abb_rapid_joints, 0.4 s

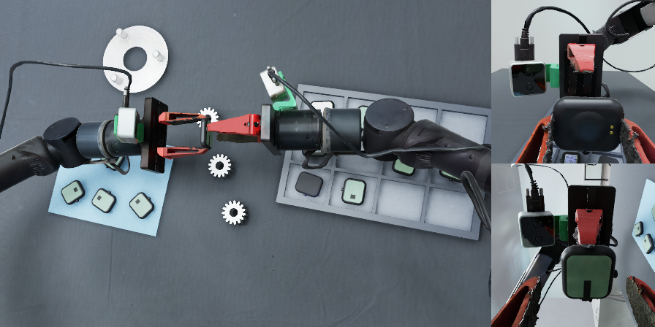R joints 13 142 -90 91 -36 -30, 446 -40 187, 3 100 -1, 0 -1 -100, 53. L joints -10 151 -100 -99 44 129, 449 -3 181, -2 -99 13, -100 2 1, 43. Camera 298 -215 852, 15 21 -97, 0 -98 -21
T_ROB_R: MoveAbsJ [13.0,142.1,-89.9,91.2,-35.9,-30.4], vmax, fine, tool0;
T_ROB_R: g_MoveTo 53.2;
T_ROB_L: MoveAbsJ [-10.2,151.3,-99.9,-99.1,44.0,128.8], vmax, fine, tool0;
T_ROB_L: g_MoveTo 42.8;

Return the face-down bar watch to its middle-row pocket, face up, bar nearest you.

T_ROB_R: MoveAbsJ [12.5,144.7,-90.7,91.3,-34.3,-30.4], vmax, fine, tool0;
T_ROB_R: g_MoveTo 23.6;
T_ROB_L: g_MoveTo 29.9;
